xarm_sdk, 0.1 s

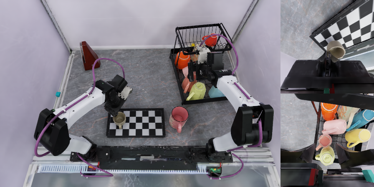R 396 -252 166, 72 20 -67, 26 -97 -1, 79. L 186 180 113, 13 -8 -99, -53 -85 0, 7. Camera -171 20 942, 50 3 -87, 1 -100 -3
right.set_servo_cartesian([395.9, -251.8, 166.1, -178.8, -47.9, 14.0])
right.set_gripper_position(766)
left.set_servo_cartesian([186.3, 180.1, 113.2, 179.9, -8.6, -32.0])
left.set_gripper_position(68)

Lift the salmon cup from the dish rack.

right.set_servo_cartesian([406.1, -249.4, 159.9, -179.4, -50.3, 13.9])
right.set_gripper_position(765)
left.set_servo_cartesian([192.5, 176.6, 107.2, 179.7, -9.5, -31.9])
left.set_gripper_position(0)
